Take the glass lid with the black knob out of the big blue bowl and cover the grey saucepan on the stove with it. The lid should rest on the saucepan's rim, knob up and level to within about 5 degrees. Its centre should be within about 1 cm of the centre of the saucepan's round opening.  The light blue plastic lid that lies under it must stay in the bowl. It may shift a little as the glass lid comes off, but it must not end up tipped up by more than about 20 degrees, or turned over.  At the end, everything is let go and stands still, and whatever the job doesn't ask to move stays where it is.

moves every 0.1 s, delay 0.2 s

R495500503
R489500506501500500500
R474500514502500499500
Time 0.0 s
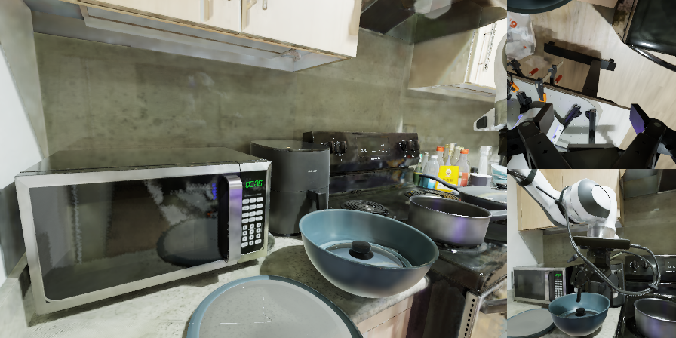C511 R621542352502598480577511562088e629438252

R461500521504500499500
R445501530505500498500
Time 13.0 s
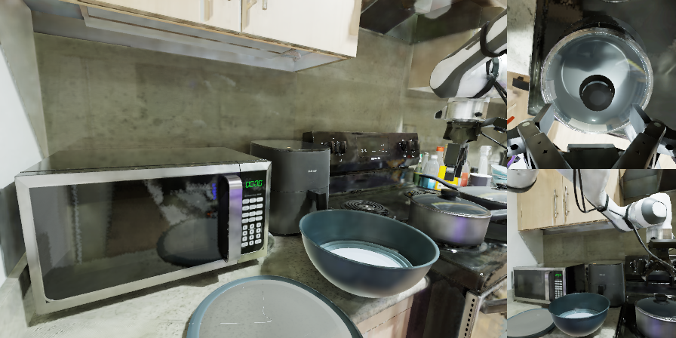C511 R640538420497600499575503566088e618449305

R503474483500502497500
R502486488500502497500
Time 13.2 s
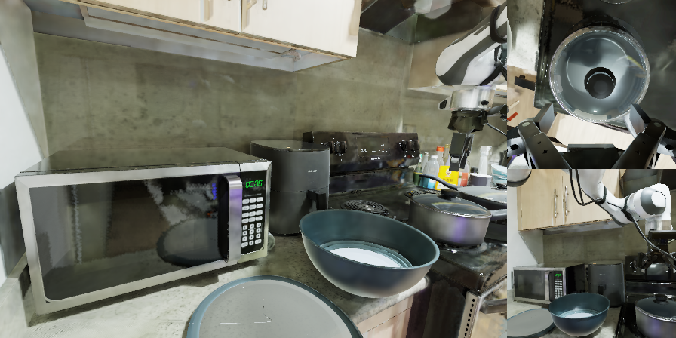C511 R641531417497600499575503566088e619447302

R501493492500502497500
R501495495500502497500
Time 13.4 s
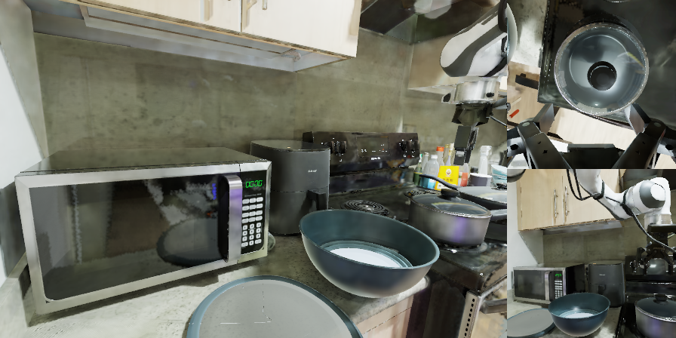C511 R641528415497600499574502567088e619446299

R500495496500502497500
R500494497501503497500
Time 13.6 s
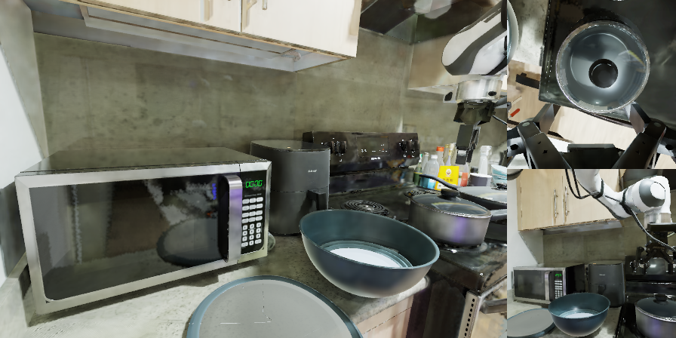C511 R641528414497600499574503567088e619446298

R500494497501503498500
R500494498
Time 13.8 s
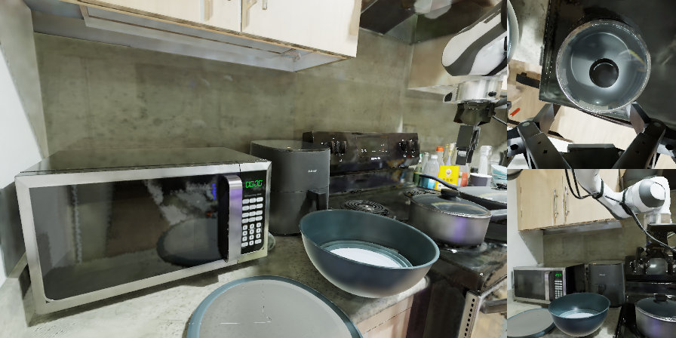C511 R641528414498600499574503567088e619446298

R501496499
R502498499
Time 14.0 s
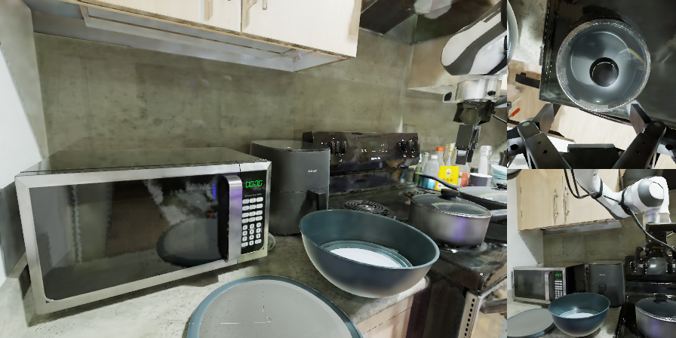C511 R641527414499600499575502566088e619445298

hold
hold
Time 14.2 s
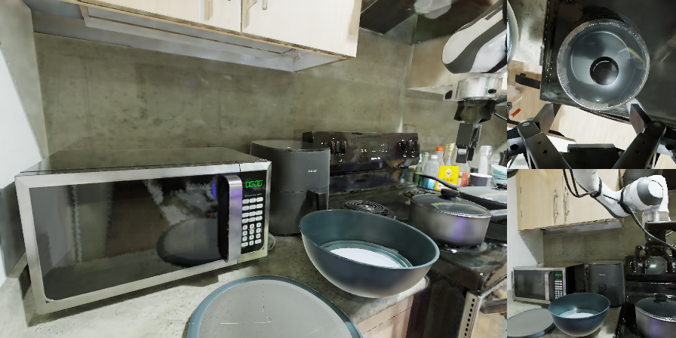C511 R641526414499600499576501565088e619445297

R500501502
R500501503
